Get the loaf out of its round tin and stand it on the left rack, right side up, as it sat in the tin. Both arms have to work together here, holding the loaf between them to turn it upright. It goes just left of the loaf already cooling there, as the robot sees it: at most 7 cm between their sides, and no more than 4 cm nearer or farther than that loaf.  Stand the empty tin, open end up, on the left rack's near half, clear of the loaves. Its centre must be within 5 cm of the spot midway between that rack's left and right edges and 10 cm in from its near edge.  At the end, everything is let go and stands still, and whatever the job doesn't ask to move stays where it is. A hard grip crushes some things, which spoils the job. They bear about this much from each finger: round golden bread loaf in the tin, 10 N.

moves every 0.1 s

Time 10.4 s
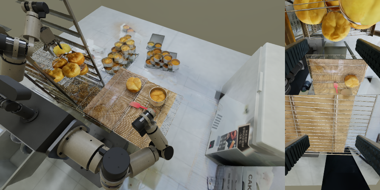C559 R513730313500600498590499457076e536694276 L334674448500600498547501588077e343616391

L503500503501503501500e501501499
L512499509504513503500e504504498
L525497516508525505500e509508495
L538496521511535507500e511511493
L552495521512542509500e513513492
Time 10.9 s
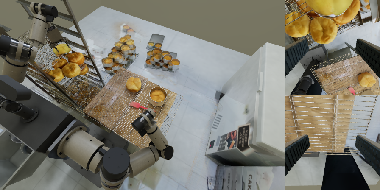C559 R513730313500600498590499457076e536694276 L348672456494599514581497559077e347620388

L565495518513547510500e513515491
L572496510512549509500e514516490
L576496501512548509500e513515490
L575497494512544509500e512514489
L567498487510538507500e509512492
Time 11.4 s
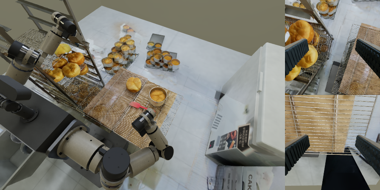C559 R513730313500600498590499457076e536694276 L388669458502592540596510474077e354627383

L551499486507529505500e506509494
L529499491504516503500e502505499
L511500496501506501500e500502502
hold
hold
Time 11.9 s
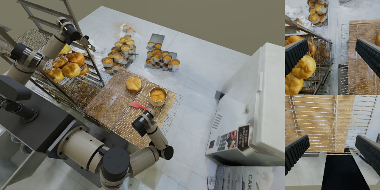C559 R513730313500600498590499457076e536694276 L399669455507590544588515455077e356630382

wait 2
L502503499500501501500e500502501
L508513493498506503500e501506502
L516526484495512504500e503511501
L522537475493518506500e505516500
L526545466492523507500e505521501
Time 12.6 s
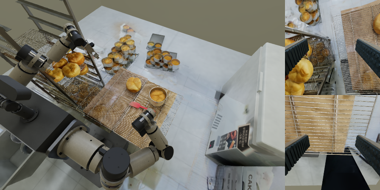C559 R513730313500600498590499457076e536694276 L407682447509593535574517435077e357637384

L529551456490528506500e505526501
L531553446488532505500e503530502
L532553436487535502500e502536503
L529549429486536499500e502541500
L527542424484536495500e501542498
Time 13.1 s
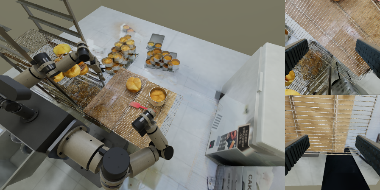C559 R513730313500600498590499457076e536694276 L424709414518598502517499402077e358655384

L523532425484535490500e499543495
L519522427484534486500e497546492
L514512433484530482500e495545490
L509504444485525479500e493544487
L505499456486520478500e492541485
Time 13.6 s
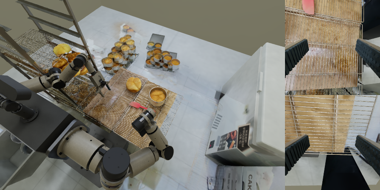C559 R513730313500600498590499457076e536694276 L433716378539583460456479413077e356679379

L501495470488515476500e490538483
L496495484489509476500e488538481
L491499495490503477500e487535480
L486504504493499479500e486532478
L482511510495496483500e487528479
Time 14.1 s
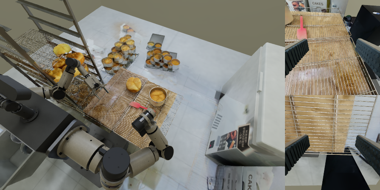C559 R513730313500600498590499457076e536694276 L429716374564553445440491421077e350698368

L479515515496494486500e487524480
L476519516497492489500e487521481
L475520515498491491500e488518481
L477521512499492494500e490514484
L480519509499493497500e491511487
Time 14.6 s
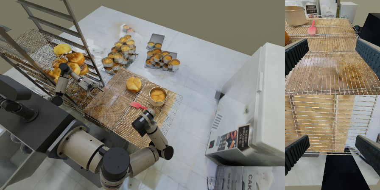C559 R513730313500600498590499457076e536694276 L416725382580538454451498413077e344708359

L484514506500495498500e494507491
L491508504e497504495
L497503501e499501499
hold
hold
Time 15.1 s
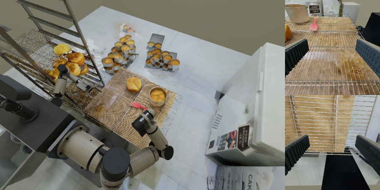C559 R513730313500600498590499457076e536694276 L413729383582538457453499412077e343709356

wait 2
R501499506500505502500
R503497513500511504500
R504495520499518506493e506487503
R505495525499522508493e507485505
R508494529499525509490
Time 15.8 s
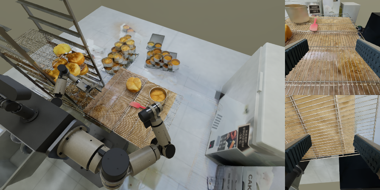C559 R515728323488599498573508432069e537690279 L413729383582537457453499412077e343709356

R507494531499527510494
R507495532499527510492
R507495532499526510494
R506496532499526510491
R506496532498527510494
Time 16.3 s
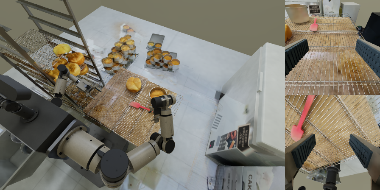C559 R518725341470595507526515405058e536687285 L413729383582537457453499412077e343709356

R507497531498527510492
R507498532499526509494e492503513
R507498532499527510491e491504514
R505498533499527511494
R506499532499526510492
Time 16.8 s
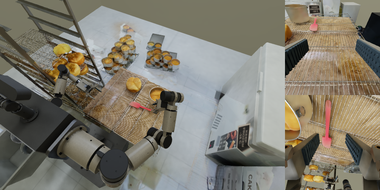C559 R522724359460589523471512405046e533687290 L413729383582537457453499412077e343709356

R507500531499526509494
R507501530499525509492
R506501528499523509495
R505501522499519507494
R504501518499516506500
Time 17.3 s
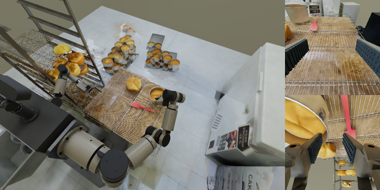C559 R525724374461583539432503426036e531688293 L413729383582537457453499412077e343709356

R502501512499511504500e493506506
R501501508500506502500e494505506
R500500505500503502500
hold
hold
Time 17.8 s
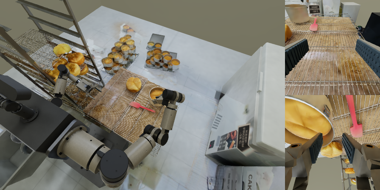C559 R526725377461582542426500433035e530689294 L413729383582537457453499412077e343709356

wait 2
R498503499
R496506498
R493513502
R492518507
R492516507
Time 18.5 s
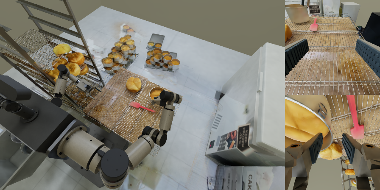C559 R522730379461582542426500433035e528692294 L413729383582537457453499412077e343709356

R493514506
R495511505
R496508504
R498506502
R499503501
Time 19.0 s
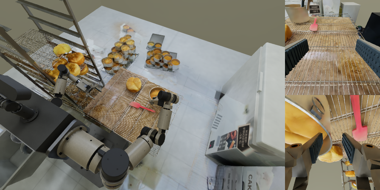C559 R520735381461582542426500433035e526694294 L413729383582537457453499412077e343709356

R499501501500500500465
R500500500500500500465
R500501500500500500477
R500501500500500500495
R500500500500500500495
R500500500500500500495
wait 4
R500497500
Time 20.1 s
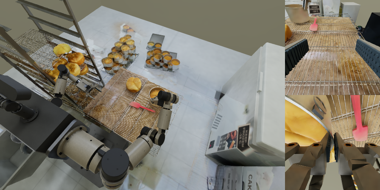C559 R520735381461582542426500433006e526694295 L413729383582537457453499412077e343709356

R500493500
R496487499500499500495
R492483498
R481481496501498499495
R472481494501497499495
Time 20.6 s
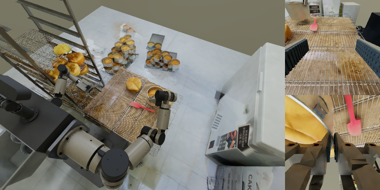C559 R514727379461582541428500431005e525694295 L413729383582537457453499412077e343709356

R465487491500496500495
R459492490500495500495
R457496490500494500495
R457498490500495500495
R457499490500495500495e481516505
